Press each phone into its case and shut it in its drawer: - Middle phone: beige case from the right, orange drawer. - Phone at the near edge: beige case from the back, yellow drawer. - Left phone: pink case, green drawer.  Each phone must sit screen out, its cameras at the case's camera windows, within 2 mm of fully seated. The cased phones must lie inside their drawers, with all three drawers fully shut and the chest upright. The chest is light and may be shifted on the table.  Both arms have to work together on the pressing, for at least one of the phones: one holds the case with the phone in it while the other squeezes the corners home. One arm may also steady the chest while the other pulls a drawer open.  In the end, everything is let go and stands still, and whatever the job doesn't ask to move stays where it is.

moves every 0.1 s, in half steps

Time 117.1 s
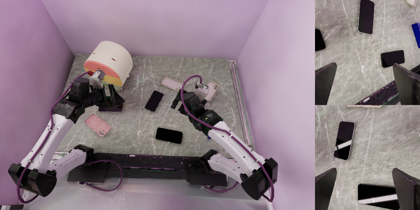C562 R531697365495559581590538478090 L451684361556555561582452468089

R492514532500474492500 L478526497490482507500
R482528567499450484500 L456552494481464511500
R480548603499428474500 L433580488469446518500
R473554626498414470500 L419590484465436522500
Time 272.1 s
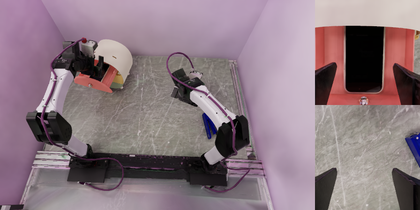C562 R541710376526583550589499455089 L418680403521570569596501471089

L473408411514504497500
L470428399522506493500
L471466379528508490500
L473486379533512488500
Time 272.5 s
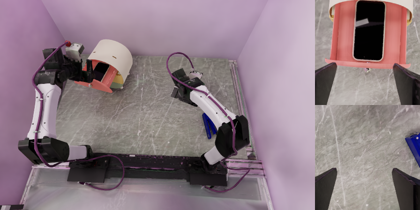C562 R541710376526583550589499455089 L413669389519562576597501474089

L486526423538512490500
L494554462540514492500
L506582504538514494500
L507592526534514494500
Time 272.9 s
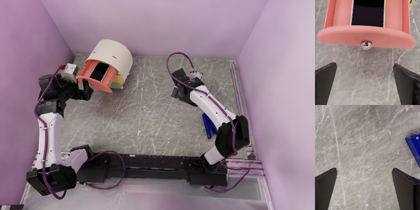C562 R541710376526583550589499455089 L410681375523548585597500474089

L513564559532510496500
L519532587528508498500
L528498615524506499500
L533490626516504499500
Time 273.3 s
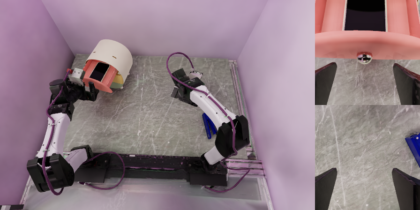C562 R541710376526583550589499455089 L413691385527541587595500470089

L531490628510500499500
L525472633512496501500
L521458625516496501500
L518460611516496501500
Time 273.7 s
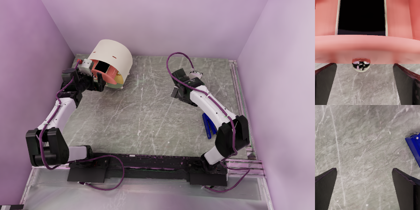C562 R541710376526583550589499455089 L418694400528543586595499469089

L513460591516496501500
L510460580514496501500
L508464574512498501500
L510466570512498501500
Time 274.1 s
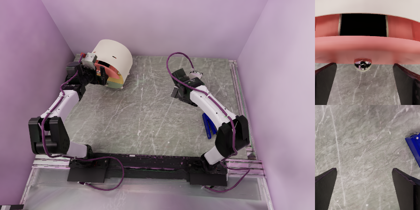C562 R541710376526583550589499455089 L420693409527542586595500470089

L507470556512498501500
L504474542510498499500
L500474530510500499500
L500474528510500499500
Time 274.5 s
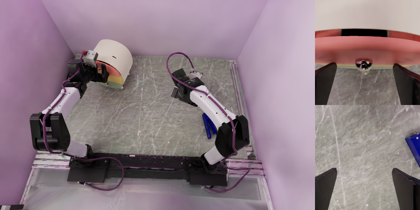C562 R541710376526583550589499455089 L421692411527541587596500470089

L500474528508500500500
L502476528508500500500
L499478524508500500500
L501486514
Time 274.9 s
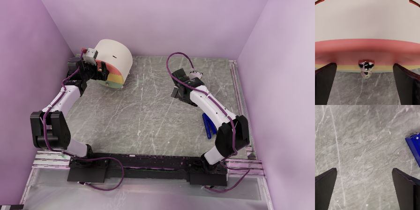C562 R541710376526583550589499455089 L421691414527540588595501470089

L500488508
L498488508
L498490508
L500490506
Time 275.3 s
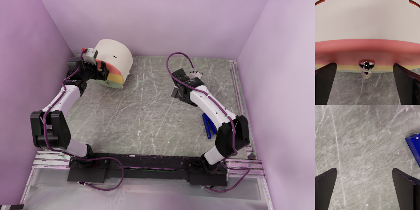C562 R541710376526583550589499455089 L421691414527540588596501470089

L500490506
L500490504
L500492504
L500492502
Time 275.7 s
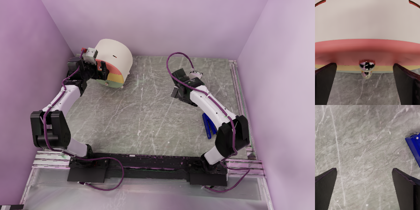C562 R541710376526583550589499455089 L421690415527539588596501470089

L500492502
L500494502
L500496500
hold
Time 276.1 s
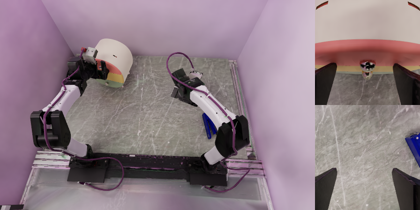C562 R541710376526583550589499455089 L421689415527538588596501471089

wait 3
L490498462
L480496427
L472482383
L466478348494504498500
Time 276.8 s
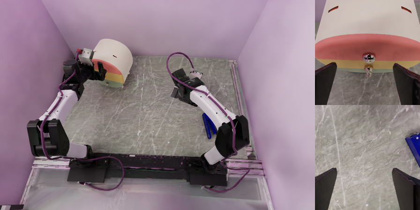C562 R541710376526583550589499455089 L418681408525530592596504473089

L468488354488506499500
L475516369480506499500
L493564408468508498500
L505600438460510498500
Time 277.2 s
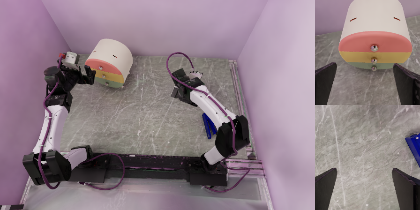C562 R541710376526583550589499455089 L412665394523519595597508475089

L510612457458510496500
L510610465460508496500
L506602468464506496500
L506600470464506498500
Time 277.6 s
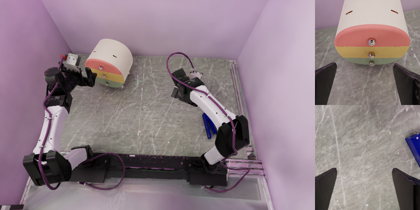C562 R541710376526583550589499455089 L413668393525523594596506473089

L504590472468504498500
L505564478474504497500
L503538482484502499500
L503518488490500499500
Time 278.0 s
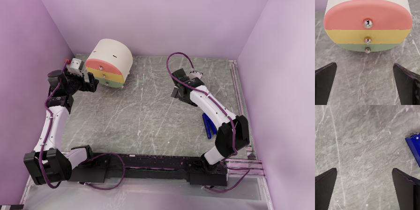C562 R541710376526583550589499455089 L414679390527534590595502470089

L502508494
L502502496
hold
L500496500
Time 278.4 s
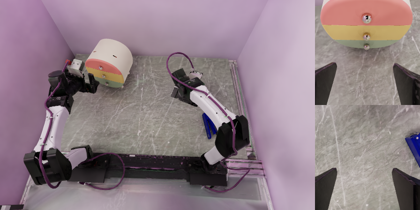C562 R541710376526583550589499455089 L414681389528537589595501470089

L500494502
L500494502
L500494502
L500494502
L498494502
L498494502
L498494502
L498494502
L498494502
L498494502
L498496502
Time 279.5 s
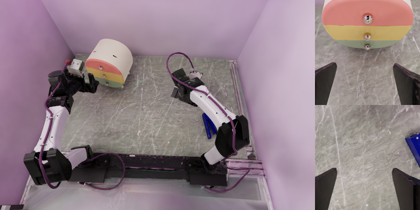C562 R541710376526583550589499455089 L414680389527537589596501471089

L500496500
hold
hold
hold
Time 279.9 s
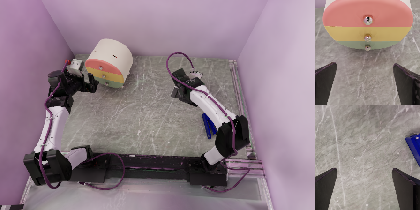C562 R541710376526583550589499455089 L413680389527536589596502471089

hold
hold
hold
hold
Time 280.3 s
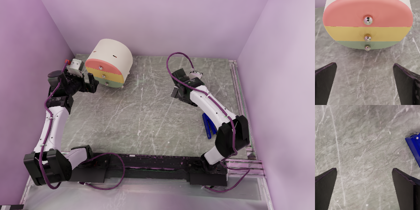C562 R541710376526583550589499455089 L414680389527536589596502471089

hold
hold
hold
hold
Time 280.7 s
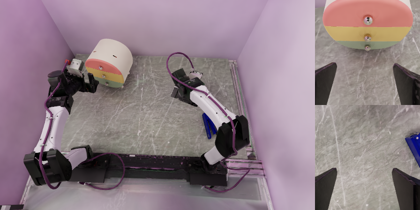C562 R541710376526583550589499455089 L414680389527536589596501471089

hold
hold
hold
hold
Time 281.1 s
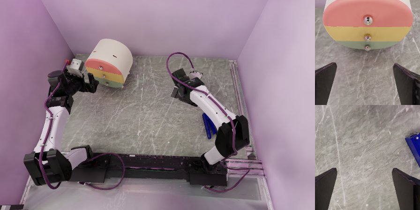C562 R541710376526583550589499455089 L414680389527536589596501471089

done
